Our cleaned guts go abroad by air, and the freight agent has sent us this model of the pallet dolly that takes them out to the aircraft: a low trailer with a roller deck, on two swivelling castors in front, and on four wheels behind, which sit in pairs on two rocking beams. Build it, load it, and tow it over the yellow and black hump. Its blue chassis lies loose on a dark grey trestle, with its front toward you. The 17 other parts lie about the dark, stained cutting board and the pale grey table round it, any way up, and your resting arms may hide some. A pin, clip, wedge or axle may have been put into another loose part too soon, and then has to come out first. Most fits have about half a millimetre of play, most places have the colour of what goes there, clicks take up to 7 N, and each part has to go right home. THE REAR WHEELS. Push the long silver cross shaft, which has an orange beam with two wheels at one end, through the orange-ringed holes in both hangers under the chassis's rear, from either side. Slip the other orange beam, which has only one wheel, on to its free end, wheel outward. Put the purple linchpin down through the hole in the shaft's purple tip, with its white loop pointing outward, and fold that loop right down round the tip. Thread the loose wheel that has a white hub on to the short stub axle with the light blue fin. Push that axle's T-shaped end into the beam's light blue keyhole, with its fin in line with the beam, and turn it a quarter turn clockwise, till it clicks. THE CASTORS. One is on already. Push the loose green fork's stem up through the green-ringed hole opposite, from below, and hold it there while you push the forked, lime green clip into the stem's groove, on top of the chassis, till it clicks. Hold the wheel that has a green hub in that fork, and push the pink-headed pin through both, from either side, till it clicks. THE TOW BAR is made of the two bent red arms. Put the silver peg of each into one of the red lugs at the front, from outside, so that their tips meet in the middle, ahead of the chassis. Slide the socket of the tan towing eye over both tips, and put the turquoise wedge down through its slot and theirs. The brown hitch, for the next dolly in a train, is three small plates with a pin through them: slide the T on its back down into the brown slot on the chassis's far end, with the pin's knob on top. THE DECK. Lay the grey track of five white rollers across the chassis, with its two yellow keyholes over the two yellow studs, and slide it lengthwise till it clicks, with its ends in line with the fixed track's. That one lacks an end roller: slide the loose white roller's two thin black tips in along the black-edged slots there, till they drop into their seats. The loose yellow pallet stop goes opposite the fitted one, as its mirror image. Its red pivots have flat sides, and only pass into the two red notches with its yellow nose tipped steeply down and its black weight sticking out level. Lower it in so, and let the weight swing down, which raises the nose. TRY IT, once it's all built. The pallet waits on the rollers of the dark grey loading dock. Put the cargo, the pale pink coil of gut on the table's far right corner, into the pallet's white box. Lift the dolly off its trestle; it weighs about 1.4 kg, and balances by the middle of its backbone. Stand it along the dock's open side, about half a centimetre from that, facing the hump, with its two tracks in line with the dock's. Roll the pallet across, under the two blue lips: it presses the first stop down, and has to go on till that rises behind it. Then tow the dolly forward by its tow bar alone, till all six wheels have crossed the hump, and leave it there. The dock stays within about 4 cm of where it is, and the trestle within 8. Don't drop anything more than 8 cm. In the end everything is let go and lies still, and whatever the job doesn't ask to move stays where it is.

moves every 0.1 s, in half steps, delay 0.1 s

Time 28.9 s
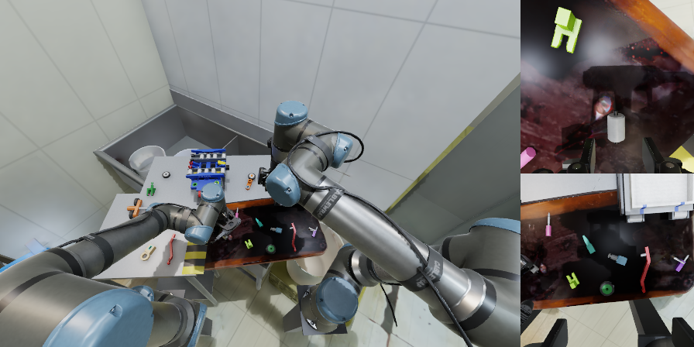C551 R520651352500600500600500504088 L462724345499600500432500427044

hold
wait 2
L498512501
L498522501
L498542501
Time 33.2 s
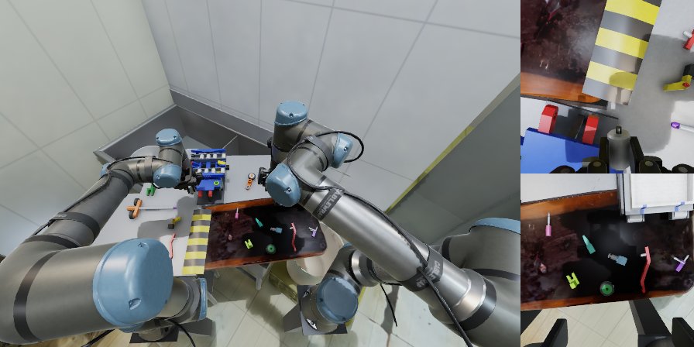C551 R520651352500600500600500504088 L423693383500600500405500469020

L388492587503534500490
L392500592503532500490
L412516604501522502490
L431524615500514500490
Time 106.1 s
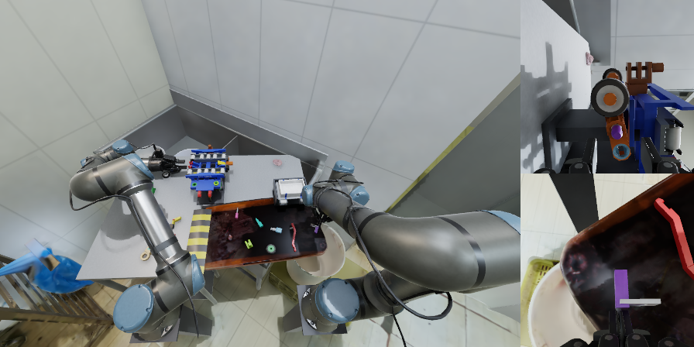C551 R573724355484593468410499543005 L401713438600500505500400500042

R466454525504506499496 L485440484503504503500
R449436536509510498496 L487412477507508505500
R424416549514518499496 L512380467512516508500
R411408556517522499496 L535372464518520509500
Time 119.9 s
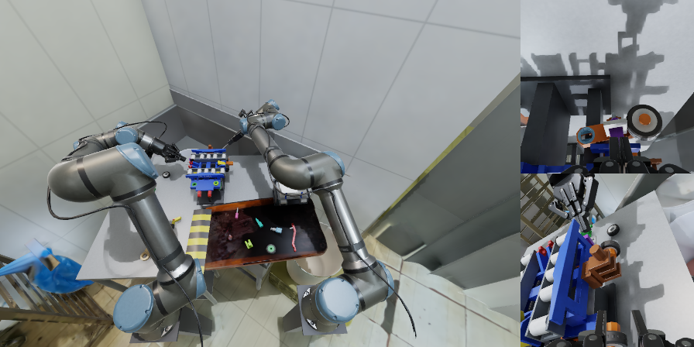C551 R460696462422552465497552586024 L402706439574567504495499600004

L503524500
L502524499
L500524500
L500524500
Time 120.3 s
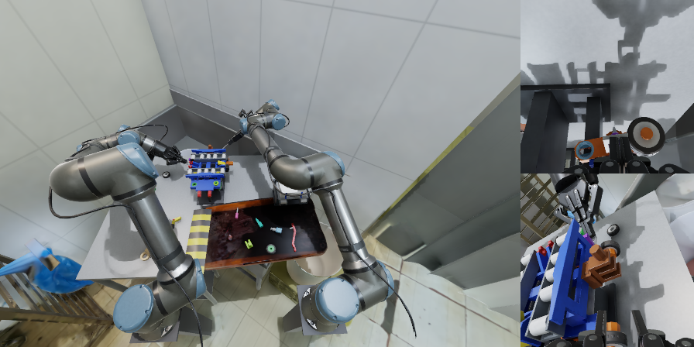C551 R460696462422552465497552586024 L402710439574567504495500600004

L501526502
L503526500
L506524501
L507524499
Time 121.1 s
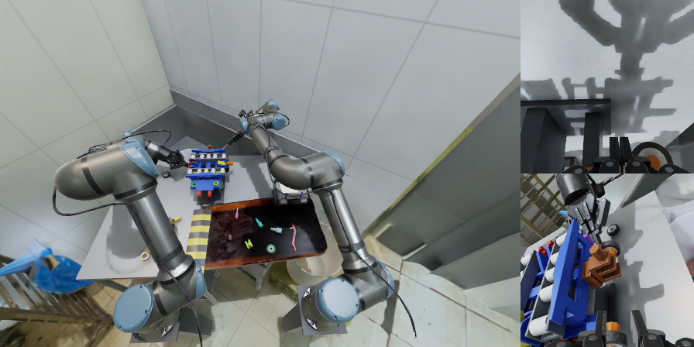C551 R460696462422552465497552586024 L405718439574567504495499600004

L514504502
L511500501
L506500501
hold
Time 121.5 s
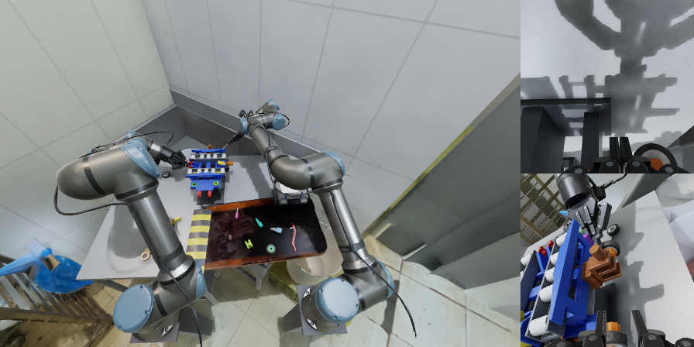C551 R460696462422552465497552586024 L407719439574567504495500600004

hold
hold
L489496499500500500526
L476492499500500500526
L470470498500500500525
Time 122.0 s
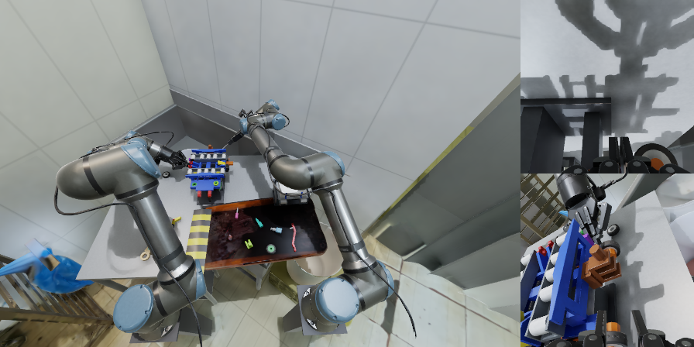C551 R460696462422552465497552586024 L406718439574567504495500600018

L473454498500500500512
L489438499
L500432500
L508442501
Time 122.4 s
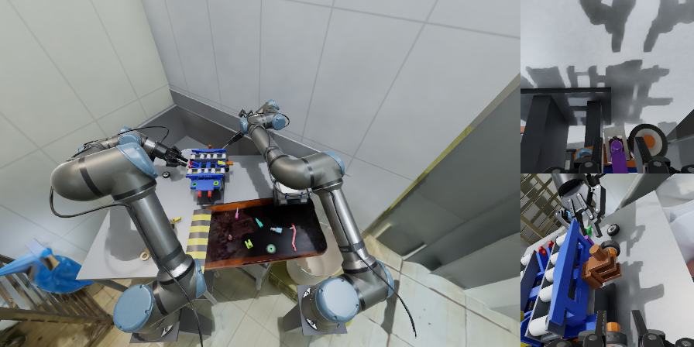C551 R460696462422552465497552586024 L403710439574567503495500600030

L510454502
L506476501
L503488500
hold
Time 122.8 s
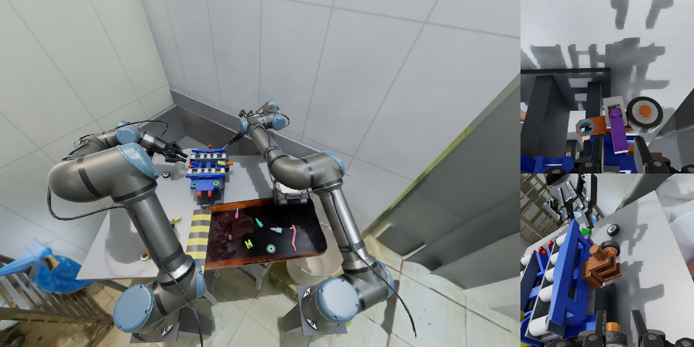C551 R460696462422552465497552586024 L404703439574567503495500600030

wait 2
L490496500503502503500
L479496499502504506500
L449504497508516522500
L428514496513526536500
L405536497518542557500
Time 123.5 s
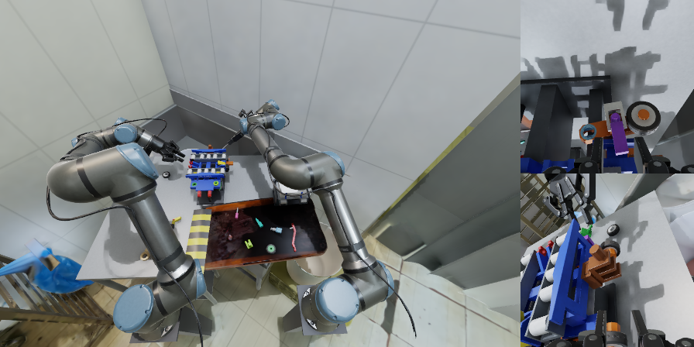C551 R460696462422552465497552586024 L399703439568573502501497600030

L397548496521550571500
L389560496520552579537
L391566495520550579537
L409566496513538564536
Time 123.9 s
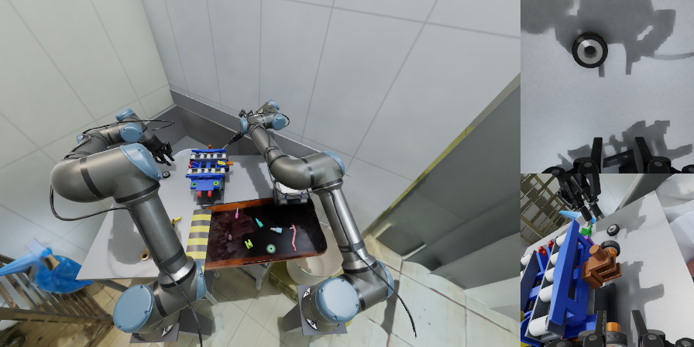C551 R460696462422552465497552586024 L380713438530595497534492594037

L426560498509528552523
L455544498504514527510
L472538497501508514500
L490520498
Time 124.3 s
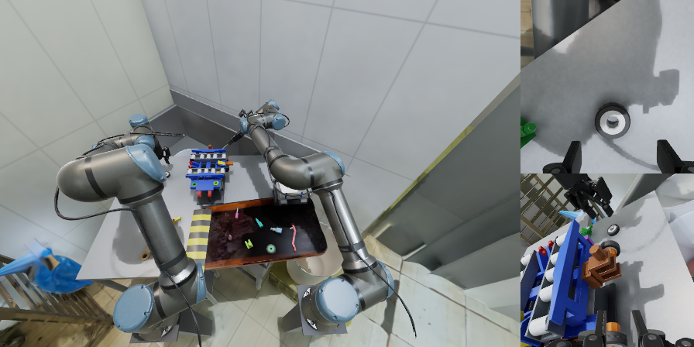C551 R460696462422552465497552586024 L368722438501600500550499586067

L493512498
L499504498
L499504498
L499504498
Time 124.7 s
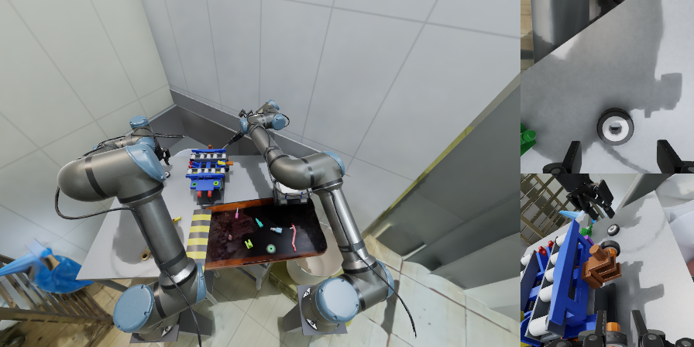C551 R460696462422552465497552586024 L367724438500600500551500586067

hold
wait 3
L500512500
L500522500
L500542500
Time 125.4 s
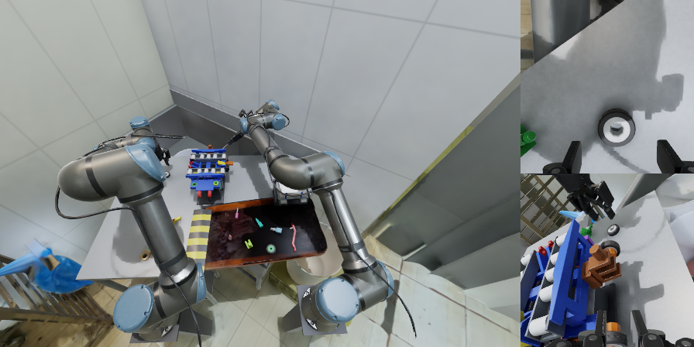C551 R460696462422552465497552586024 L367725437500600500551500586067

L502552499
L502552499
L501540502
L501526502
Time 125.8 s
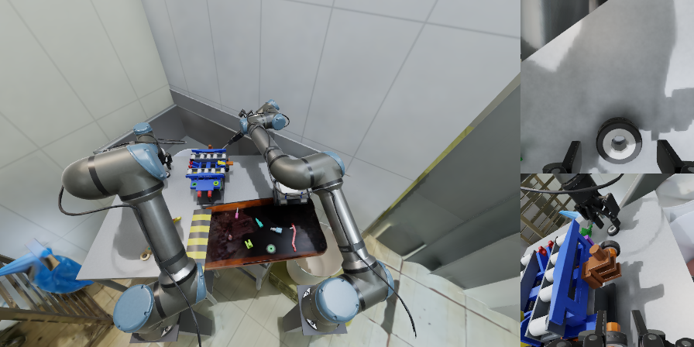C551 R460696462422552465497552586024 L367735437500600500551500586067

L501516502
L501506502
hold
L501500502500498500460
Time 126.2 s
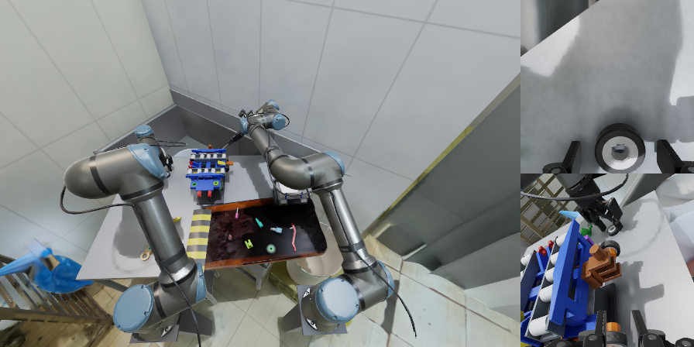C551 R460696462422552465497552586024 L367737437500600500551500586067

L501500502500498500460
L501500502500500500460
L501498502500500500460
L500498500500500500460
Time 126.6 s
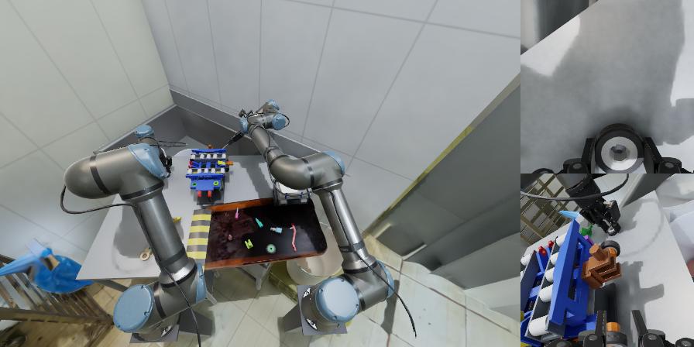C551 R460696462422552465497552586024 L367737437500600500550500586043

L500500500500500500460
L498500501500500500460
L498490501
L500480500
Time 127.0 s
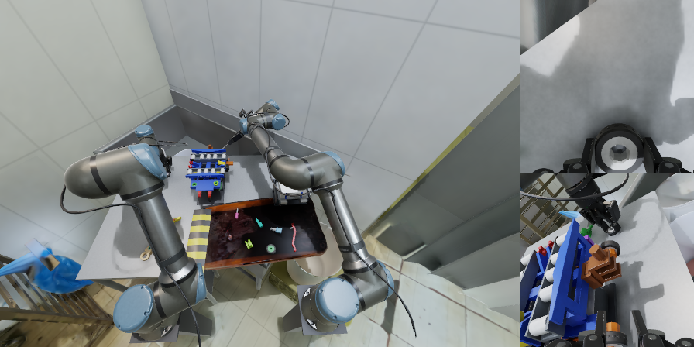C551 R460696462422552465497552586024 L367737437500600500550500586043

L500456500
L498438501
L498442501
L500458500
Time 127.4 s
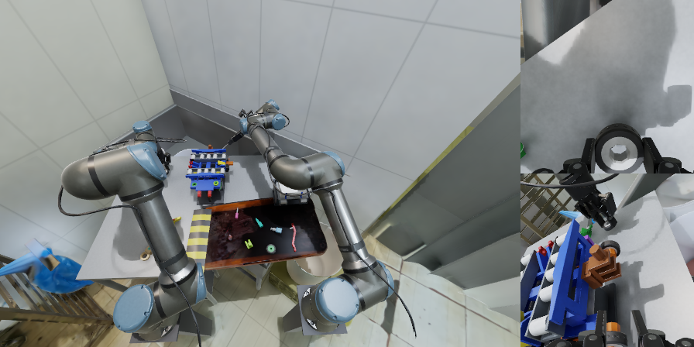C551 R460696462422552465497552586024 L367728437500600499550501586043

L500478500
L498488501
L500496500
L500496500
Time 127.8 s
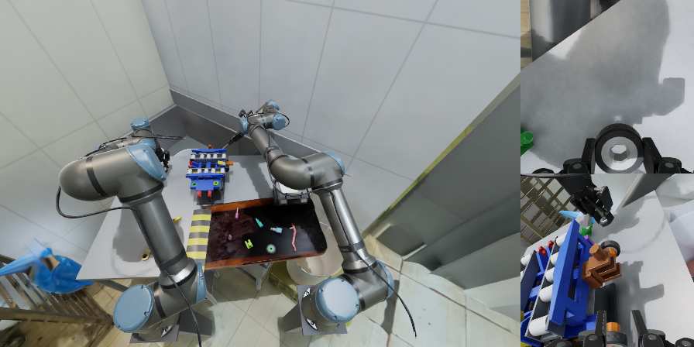C551 R460696462422552465497552586024 L367726437500600499550501586043

hold
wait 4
R511494494 L502486499
R520486489 L504474499
R547470470503498495500 L521440494500506500490
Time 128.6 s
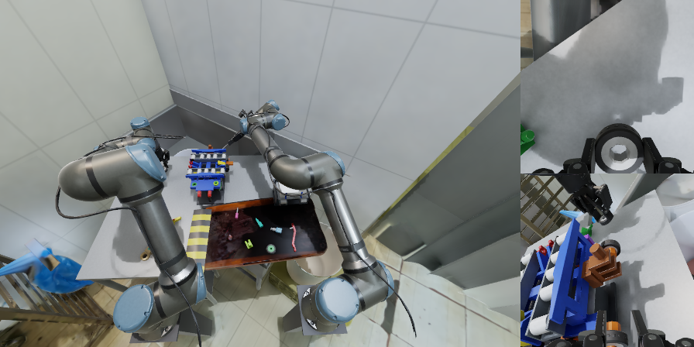C551 R461696461422552465497552585024 L367724437500600499550501587043

R567456456508498491500 L534416491501510502490
R594448432512498483500 L557390482501514502490
R604446425513498482500 L572386475500514500490
R610446414515496477500 L590388469500516500490
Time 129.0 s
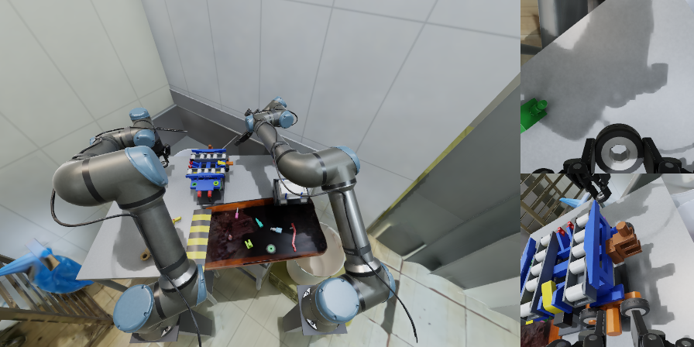C551 R476688450428561467500548588024 L376706434500600499556501583043

R609448412517496476500 L599396467500518500490
R609450410518496475500 L611408462500520500490
R609452410518496475500 L615416459500520500490
R608456408519496472500 L623430455500520500490
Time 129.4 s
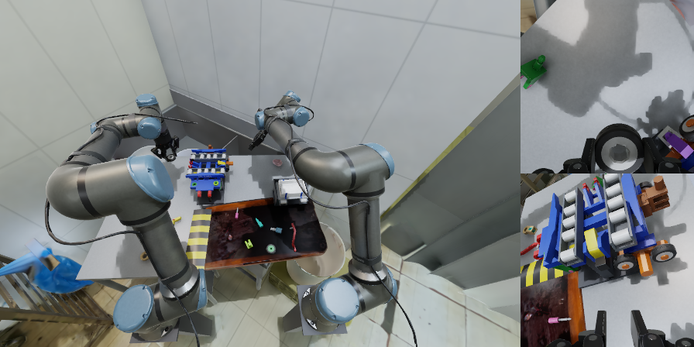C551 R495680434439574472504538592024 L396688427500600499565501576043

R607456406517496471500 L627438454500520500490
R607458406517496471500 L632454453500520500490
R609458405516496472500 L633460452500520500490
R610462404517496471500 L638476451500520500490
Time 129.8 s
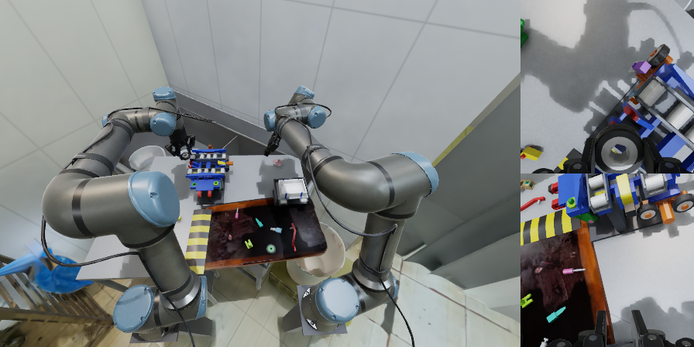C551 R512674419453586478507528596024 L416679420499600500574501568043

R609462402517496471500 L639484450500520500490
R607466404517496471500 L639500450500520500490
R606466402516496472500 L638506451500520500490
R606468402515496470500 L638522451500520500490
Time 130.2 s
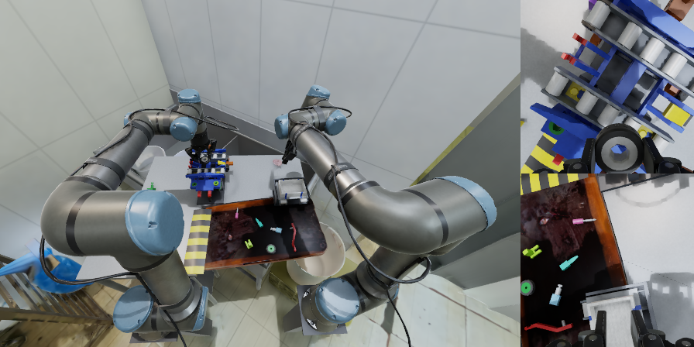C551 R535667399473596488509515598024 L445677409499600500583501556043

R606470399515496470500 L636532452500522500490
R608474401513496472500 L632552453500522500490
R608478401514496473500 L627562457500520500490
R597486410511496478500 L618582459499518498490
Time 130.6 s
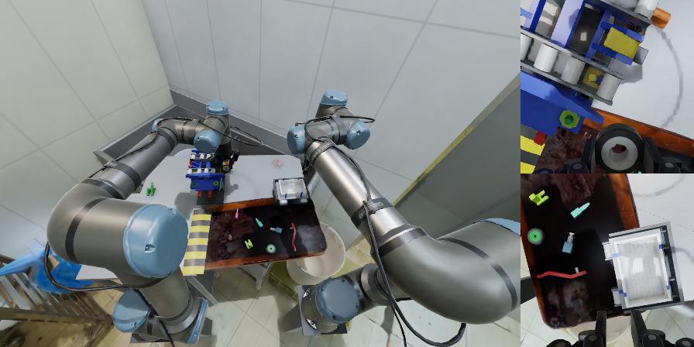C551 R554662380491600496508505600024 L469685401499600500589501545043

R587492420509498482500 L612590461499518498490
R560500444504500489500 L598608465499518498490
R542504463503500495500 L587618468500516500490
R519504485 L567632475500514500490
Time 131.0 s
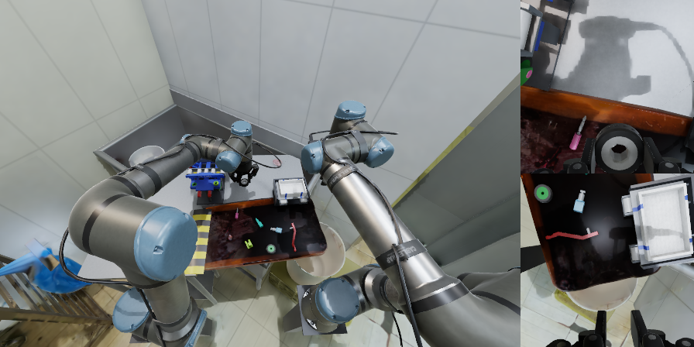C551 R566661369499600499507501600024 L486700395500600500593500536043

R508500494 L555638479500512500490
L531626488498508501490
L519610492
L506580498
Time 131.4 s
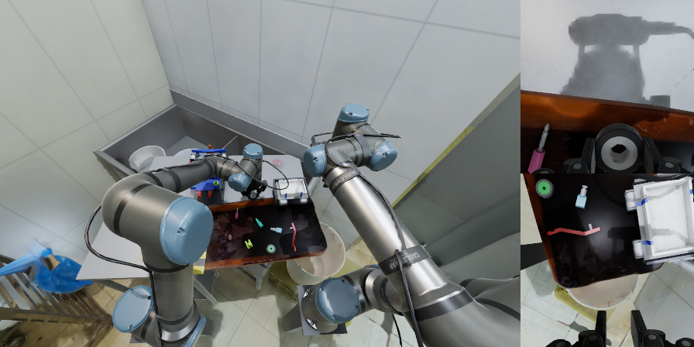C551 R567662368499600500507500600024 L495723391500600500596500530043

L503562497
L500540500
L499534498
L500522500
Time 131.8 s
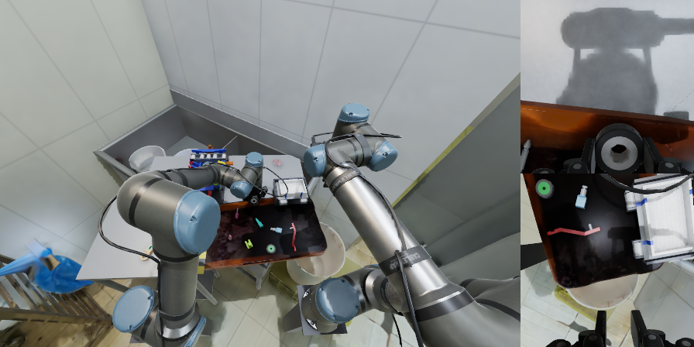C551 R567662368499600500507500600024 L496734391500600500596500529043

L500516500
L500508500
L500506500
hold
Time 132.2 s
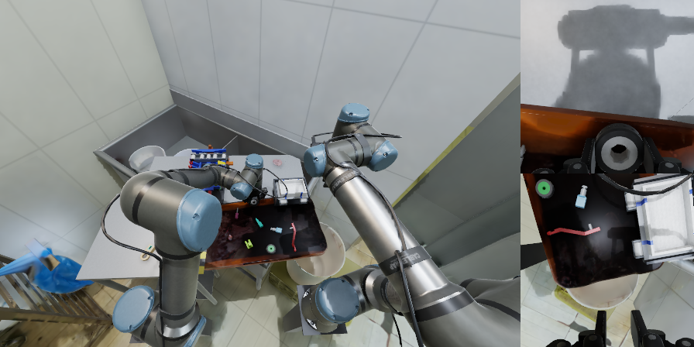C551 R567662368499600500507500600024 L496736391500600500596501529043

hold
hold
hold
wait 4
R490504498500490500500 L500498500500500500520
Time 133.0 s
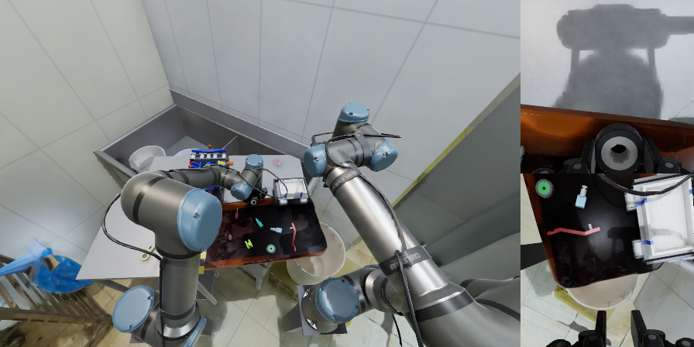C551 R567662368499600500507500600024 L496736391499600500596501529043

R481506495500480500500 L500498500500500500520
R463524489501450502500 L500498500500500500520
R455538485501428502500 L500498500500500500514
R444556481503400503500 L500488500
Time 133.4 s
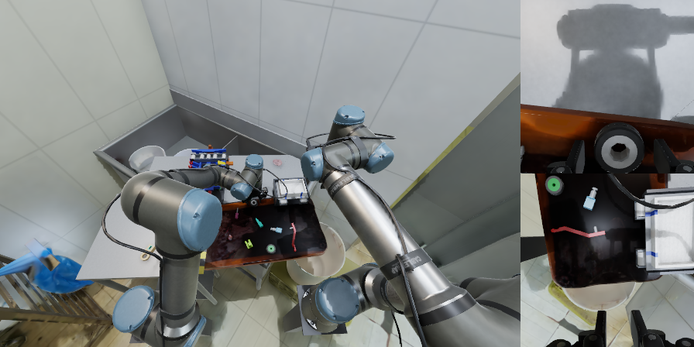C551 R563664367499600500488500599024 L496736391499600500596501529063

R441562481500390503500 L500480500
R438570480503382503515 L501460502
R439572482503384503515 L501448502
R441574481504384502514 L501450504
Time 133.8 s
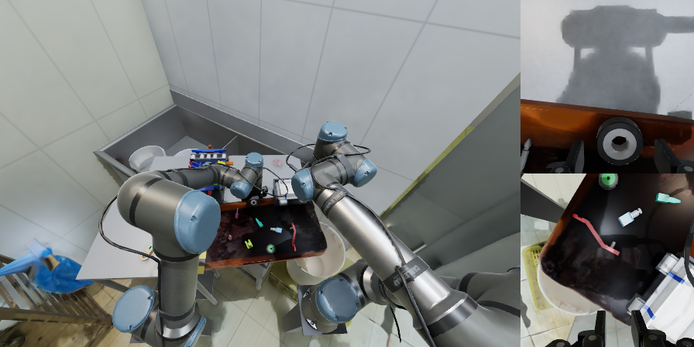C551 R551677363497600501421497561038 L496731391499600499596501529063

R441576481503384500500 L501462502
R442580479503382500500 L501482502
R444582481504382502500 L501490502
R442586479504382502500
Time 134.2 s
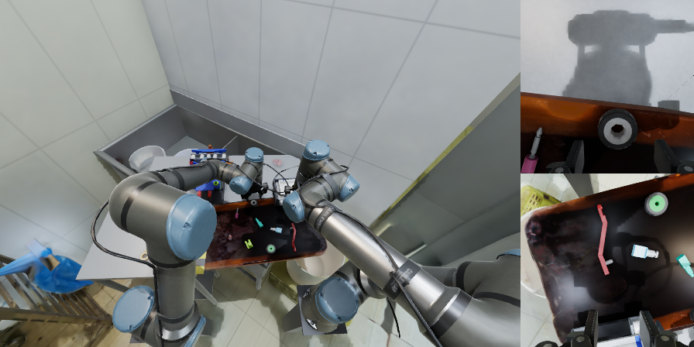C551 R542689360496600500400496499039 L496727391499600499596501529063

R441588481506384501500
R438596480506384501500
R438602480506384501500
R442606479506398501500
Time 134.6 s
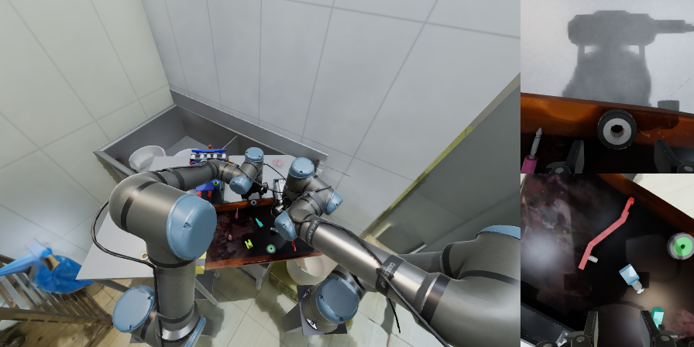C551 R529708357495600501434497425039 L496726391499600499596501529063

R447604481506414501500
R463578486503450500500
R477554490502474499500
R493524495
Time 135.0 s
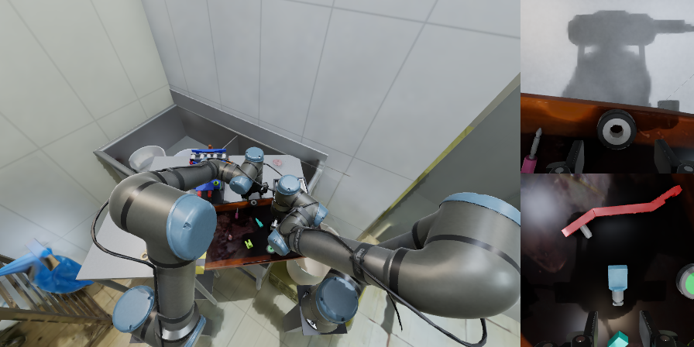C551 R522722354494600501467499406039 L496726391499600500596501529063

R497514497
hold
hold
hold
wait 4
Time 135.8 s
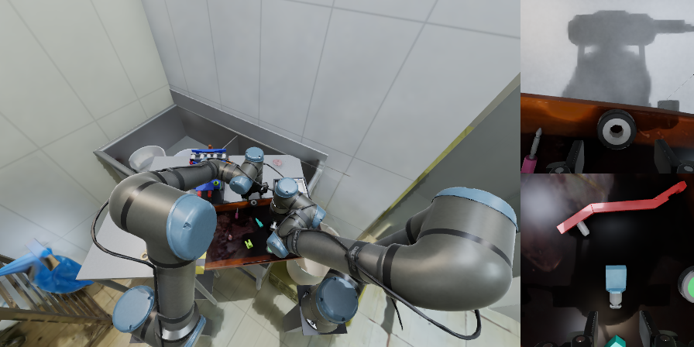C551 R521724354495600502469500405039 L496726391499600500596501529063

R498510501
R497522503
R494542502499498498500
R494552502
R496552501
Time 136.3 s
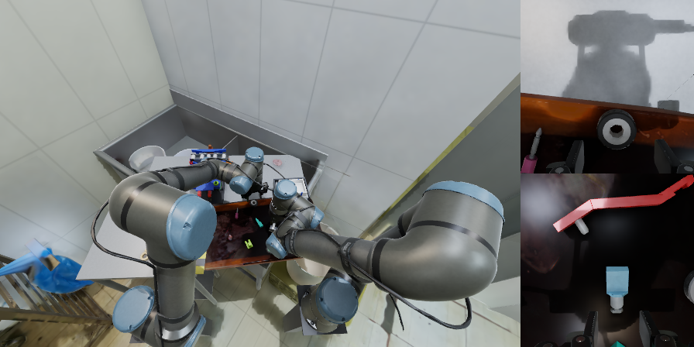C551 R520730354495600501470500405039 L496726391499600500596501529063

R498542501
R498528501
R500516500
R500506500
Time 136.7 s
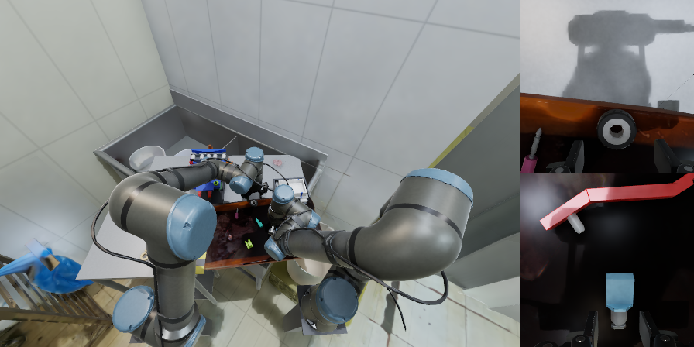C551 R520736355495600501470499405039 L496726391499600500596501529063

hold
R500500500500500500461
R500500500500500500461
R500500500500500500463
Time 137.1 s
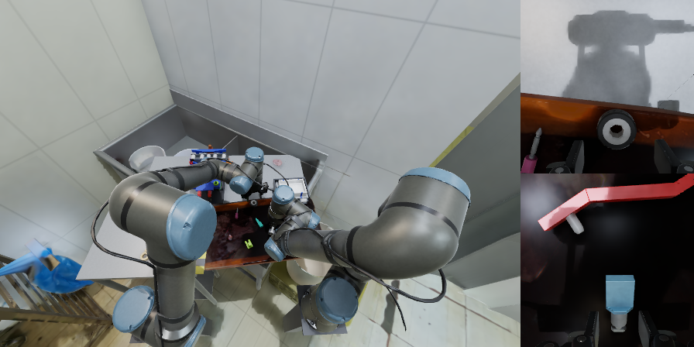C551 R520736355495600501470499405022 L496726391499600500596501529063

R500500500500500500478
R498500501500500500487
R500500500500500500487
R500490500500500500487
R500480500
